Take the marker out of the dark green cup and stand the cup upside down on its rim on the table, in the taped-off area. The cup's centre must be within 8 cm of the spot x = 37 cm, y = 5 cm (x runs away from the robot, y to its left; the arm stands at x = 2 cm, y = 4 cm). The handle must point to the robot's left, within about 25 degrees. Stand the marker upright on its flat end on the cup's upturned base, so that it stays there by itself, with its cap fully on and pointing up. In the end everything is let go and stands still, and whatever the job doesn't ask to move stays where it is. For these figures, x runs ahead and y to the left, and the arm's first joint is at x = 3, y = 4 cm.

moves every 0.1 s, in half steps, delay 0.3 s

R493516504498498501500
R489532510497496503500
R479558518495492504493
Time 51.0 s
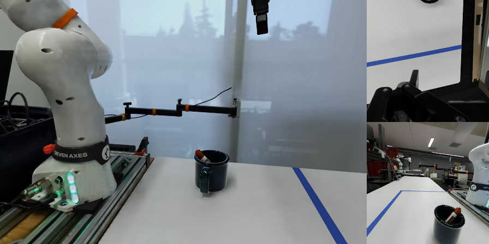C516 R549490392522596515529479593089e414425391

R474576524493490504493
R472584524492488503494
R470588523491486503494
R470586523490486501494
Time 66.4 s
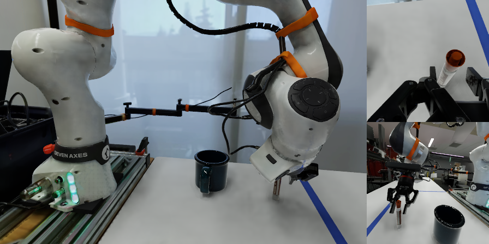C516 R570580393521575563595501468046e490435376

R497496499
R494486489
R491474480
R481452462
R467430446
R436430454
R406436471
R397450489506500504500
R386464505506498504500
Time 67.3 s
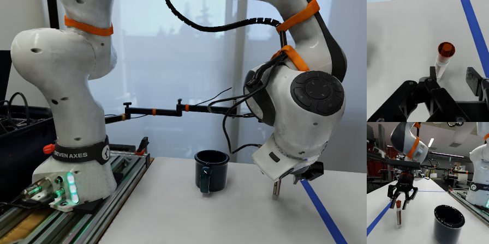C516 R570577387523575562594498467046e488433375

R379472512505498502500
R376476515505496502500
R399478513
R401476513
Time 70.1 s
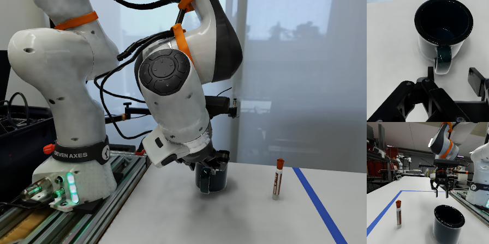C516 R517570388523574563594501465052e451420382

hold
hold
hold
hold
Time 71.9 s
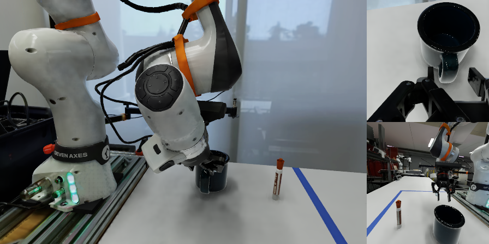C516 R518574393525571566593501463052e458421380

R513556508492496501495
R511540502491498499500
R508528499491498499500
R506522498491498499500
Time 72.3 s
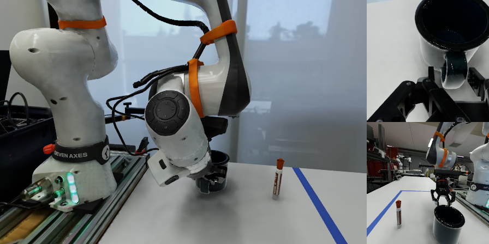C516 R519583397524571566593503464048e472425377

R505518496491498499500
R503518497491498499460
R503518497491498499460
R502516499493498498460
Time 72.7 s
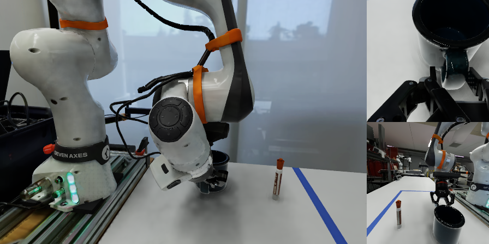C516 R520585397523571566593503464046e476426376

R501512502496498499466
R500508500498498501475
R500508500498498501475
R500508500498498501475
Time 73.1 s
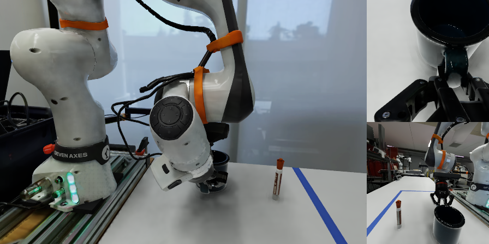C516 R520587397524573564593501464026e476427377

R500508500
R500508500
R500508500
R500508500
R501498502
R501488504
R503462509
R505436513
R508406523
R508378531
R507360538
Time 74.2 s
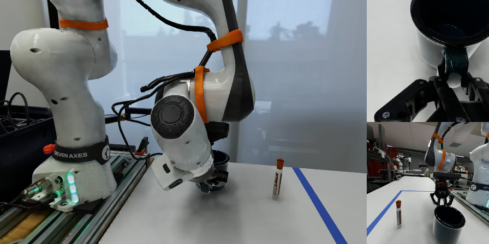C516 R521586397523573564594501465026e475426378

R503352541
R496368537
R490388533503504497490
R482420523506504498490
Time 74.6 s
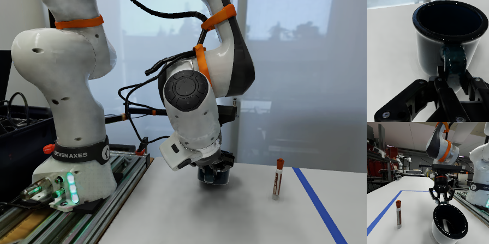C516 R524576400521574563594502467026e463422382

R481446519506504500490
R482462515507502502490
R484470514507500502490
R487472513507500502490
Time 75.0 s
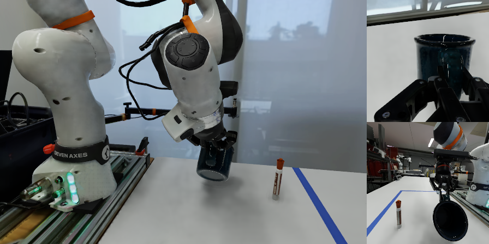C516 R526564403523575562594499465026e445419387

R490472514509500501490
R493474511506502500490
R497476503
R499482498
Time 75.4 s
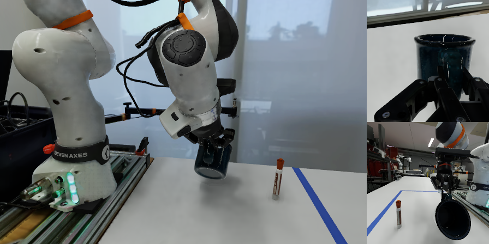C516 R524563404523575562594500465026e442419388

R502488495
R502496495
R503502497
R501504497
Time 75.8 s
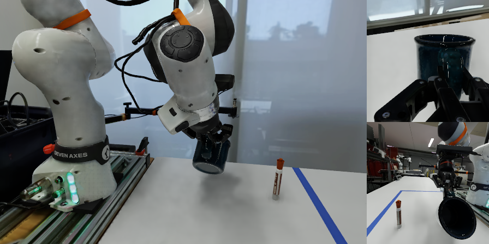C516 R523560405523574563594501465026e438419389

R502506499
R502506499
R502506499
R502506499
R502506499
R503504501
R504504501
R506502500
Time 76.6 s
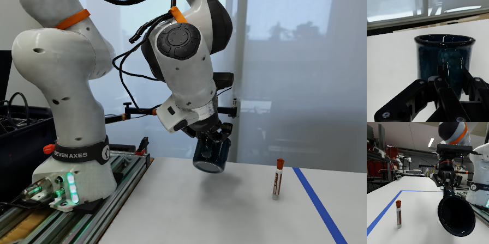C516 R523559405524574563593501464026e436419389

R506500500
R506498500
R504498501
hold
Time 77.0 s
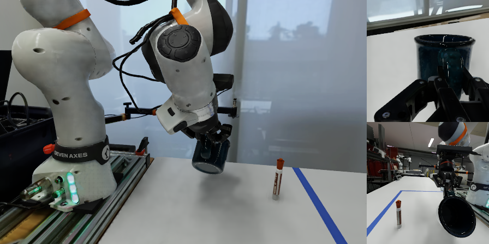C516 R523560405523574564593501464026e437419389

hold
hold
hold
R501500489494498502490
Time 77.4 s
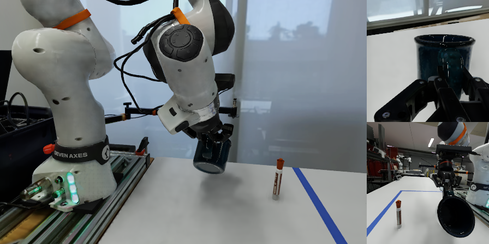C516 R524560405523574564594501465026e438419389

R502500476488496502490
R507498447475494507490
R513498420461494509490
R519496401451494511490
R521492394446494510490
R516490425458496508490
R515488425458498506490
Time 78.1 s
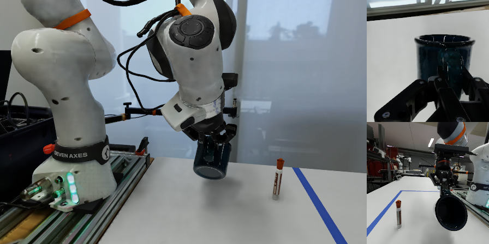C516 R524560398518580557595500470026e438419389

R514488417454496507490
R512490430461498505490
R516488425460496505490
R520488415453496505490
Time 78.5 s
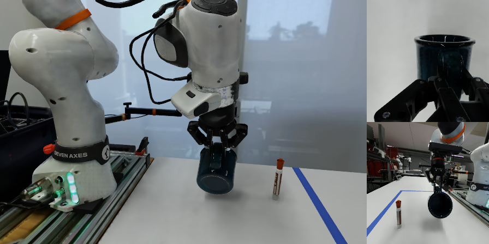C516 R526560386511591540597499475026e438419391

R517490431461496503490
R521494425459496503490
R523498418455494505490
R521500432461496503490
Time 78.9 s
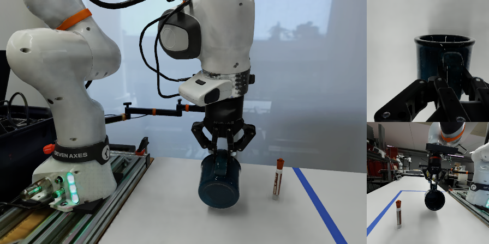C516 R527559375506597524598499479026e439419394

R525502430461494503490
R527504431461494503490
R527504438465494502490
R529504443466494501490
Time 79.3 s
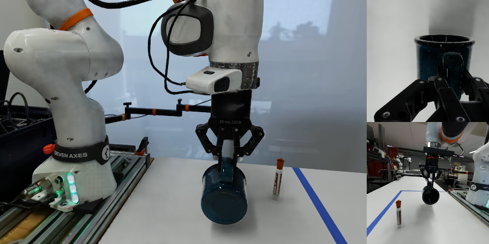C516 R527559364501600506599500483026e441420396

R529504450471494501490
R529502456473494501490
R530502464478494497490
R531500473482494496490
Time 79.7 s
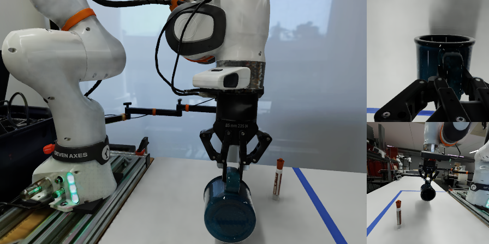C516 R528560355497599489599501486026e445420396

R528500482485496494490
R526498485486496496490
R525498485486496496490
R525498485486494496490
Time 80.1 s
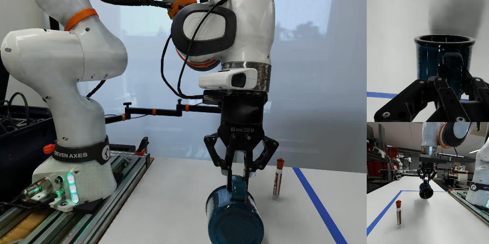C516 R529561349495598480599503488026e449420395

R525498485486494496490
R525498492490496495490
R525498498492496494490
R524498502494496494490
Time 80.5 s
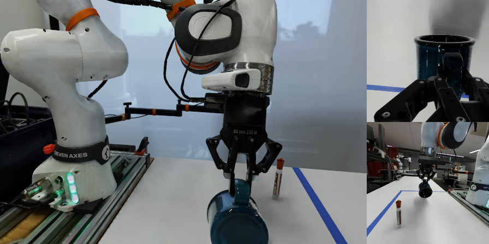C516 R530561346494597475599503489026e451420394

R522498503496496493490
R521496506496496493490
R521496506496496493490
R516496505496498493490
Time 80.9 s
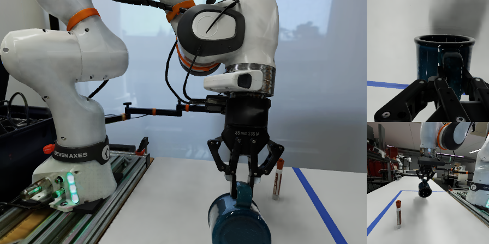C516 R530561344493596473599504489026e452420394

R511498502
R504498501
hold
hold
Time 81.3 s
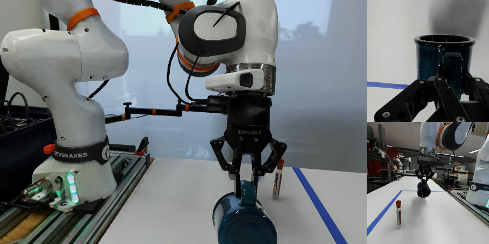C516 R532561345496596471600501490026e452420394

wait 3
R498506501498500501490
R497512503496500501490
R498524507492500501490
R498534513492500501490
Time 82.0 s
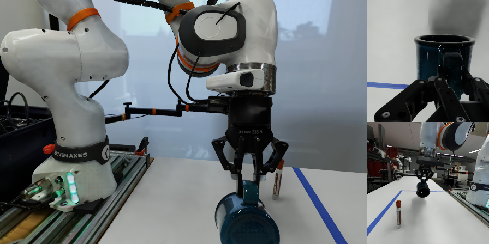C516 R533561345497596471600500490026e453420394

R501536521492500501490
R500534525494500502490
R503528527
R505520526496500501490
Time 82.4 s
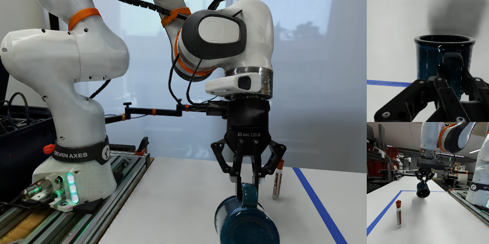C516 R533563345497594465600500490026e454420394

R507514525494500502490
R507508527492502503490
R505506528492502503490
R502506531493502504490
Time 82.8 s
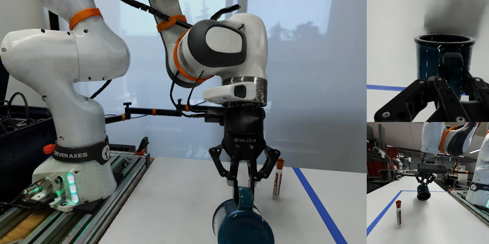C516 R533566349497593463600500491026e457420392

R502504531493502504490
R501504534493502504490
R502504535491502505490
R500506538492502507490
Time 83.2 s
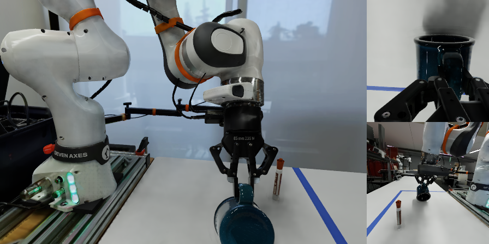C516 R534567353498591459600498491026e457420393

R500506538492502507490
R501506540492502507490
R502508537492502507490
R503510539492502507490
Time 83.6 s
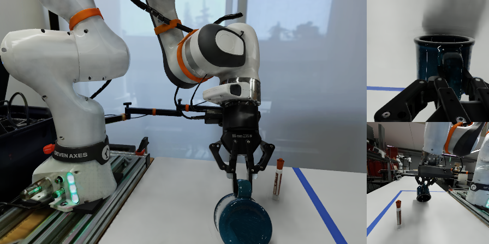C516 R534567357498589455600498491026e458421394

R502514542494502506490
R503516546494502506490
R502524554494502506490
R503530564494502506490
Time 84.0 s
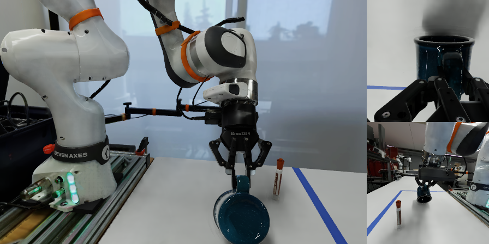C516 R535567361497587451600498491026e459421393

R503542577494502506490
R503554588496502508490
R501568590498502507490
R499574585499504509490
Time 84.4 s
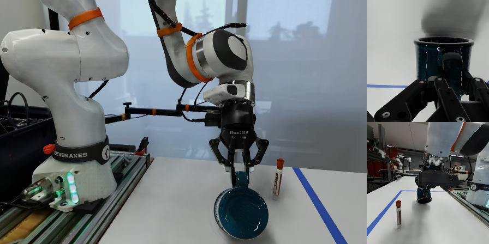C516 R535568366498584445600497491026e463422390

R498570568501504510490
R495570553502506512490e599552449
R492566539502506512490e586548468
R489560529499504511490
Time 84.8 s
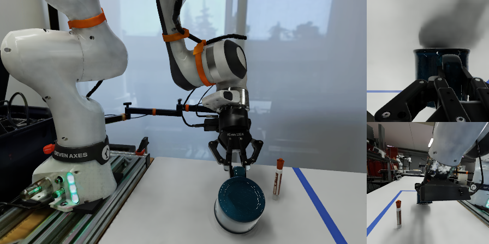C516 R537573376499581441600495493026e472425382

R486552520497502510490
R484546516497502510490
R482540510499504511490
R484538508499504511490e540524505
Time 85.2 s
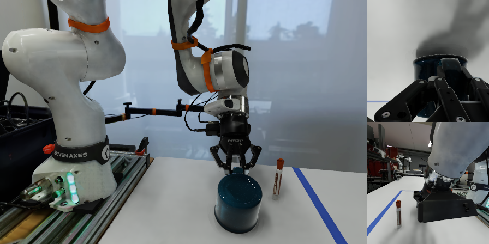C516 R538579382498582442600496491026e482429378

R483538506499502509490e537522510
R482538508497502510490
R482536510499502509490
R481532506499502509490
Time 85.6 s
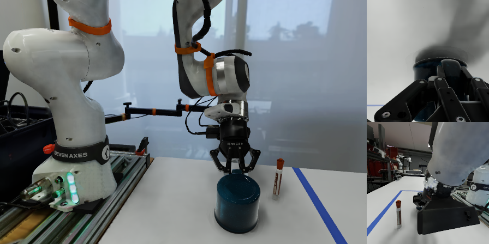C516 R539582384498581442600497491026e486432377

R482528504499502509490e523516507
R482524502498502507490e520512508
R482520502498502507490
R481518500500502506490
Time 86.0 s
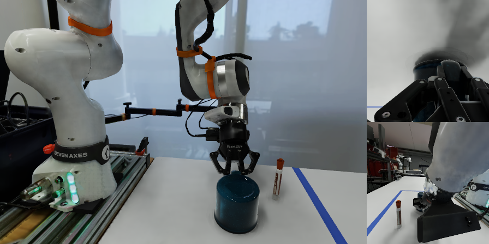C516 R539585385497581442600497491026e488433378

R483518500500502506490
R483518500500504506490
R485514501502504506490
R491510503
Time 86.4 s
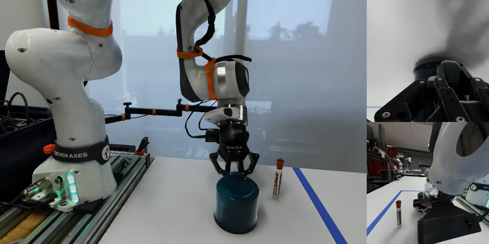C516 R538585385497581441600497492026e489434379

R492504503
R497500503
R499496503
R501494502
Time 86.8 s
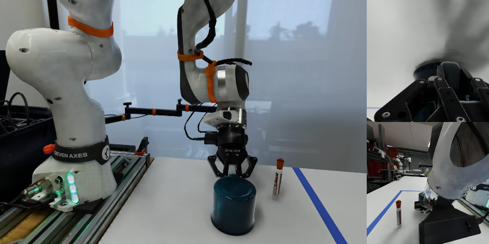C516 R537588385495581441600499490026e491435379

R503494501
R503494501
R503494501
R503494501
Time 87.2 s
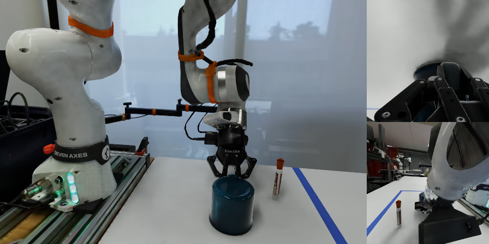C516 R536588385493581442599500489026e491435379

R503494501
R503494501
R502494499500496500525
R502494499500498500525
R502494499499498498525
R502496499499498498517
R499498498500500500508
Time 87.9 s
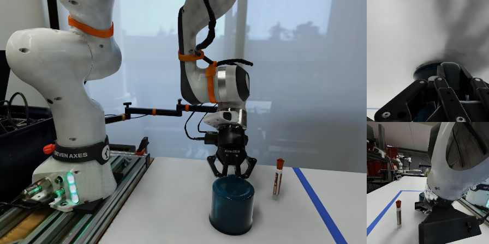C516 R536588385493581442599501489030e491435379

hold
R495504498
R495504498
R495504498
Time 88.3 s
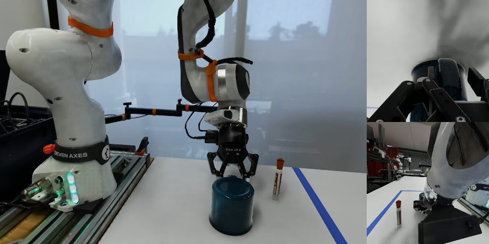C516 R537587386494581442600500490050e490434379

R495504498
R497502499
hold
R499488504
R501476508
R505442521502500499500
R508412531e414446551
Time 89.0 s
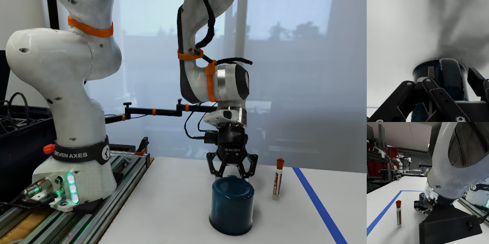C516 R536587386494581442600501490050e490434379

R524384532505496496500e389436563
R535368528504496494500
R555364524508494493500
R567368517508494493500
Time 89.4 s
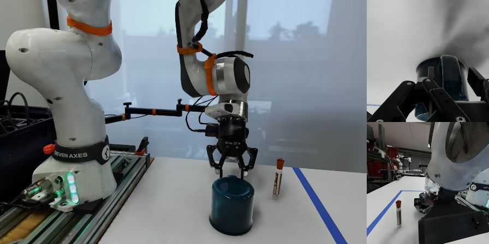C516 R536582389491582444599503488050e485431382

R584406516511496494500
R594444516511498496500
R584478518511500501500
R579506520512502504500
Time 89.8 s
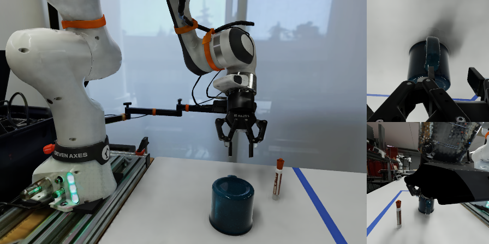C516 R544563394494585448599501490050e471424389

R572522520511502507500
R567528517509502508500
R563528510504502507500
R555524507503500508500
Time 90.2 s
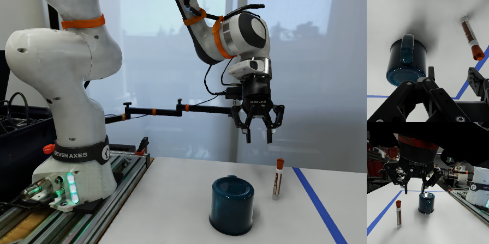C516 R556557396498588453600497491050e471424389

R544520504
R537516502
R532514502498500505500
R530512500
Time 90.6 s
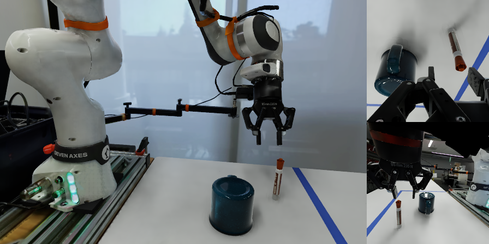C516 R563559399497590457600498490050e478427385

R530512500e537520496
R529512499497500503500
R527512499
R521512499
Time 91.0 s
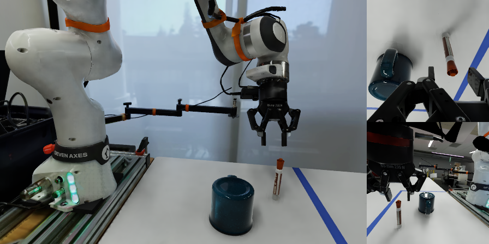C516 R567560400497591459600499490050e482429383

R515512499
R511512496
R509510497495500504500
R509510495495500504500
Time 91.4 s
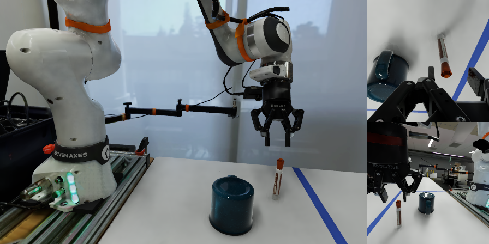C516 R569560400497591459599499490050e483430383

R509508495495500504500
R509508495
R508506497
R504504499
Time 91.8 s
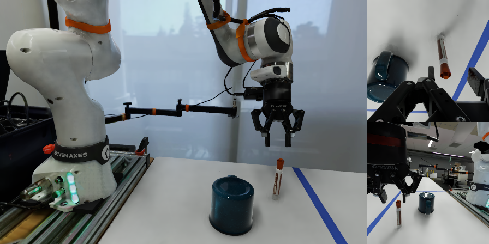C516 R569561400497591459600499490050e484430383

hold
hold
hold
R498496501
